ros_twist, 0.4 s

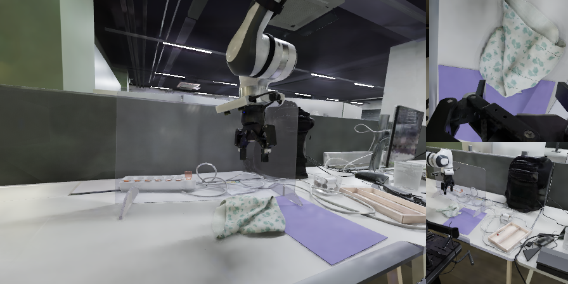R 475 -7 184, -15 2 -99, 98 13 -14, 88. Camera 50 316 290, 91 -40 -10, -40 -92 5

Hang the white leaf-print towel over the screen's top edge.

twist: {linear: {x: 0.035, y: -0.003, z: -0.054}, angular: {x: -0.02, y: 0.02, z: -0.40}}
gripper: {position: 0.088}
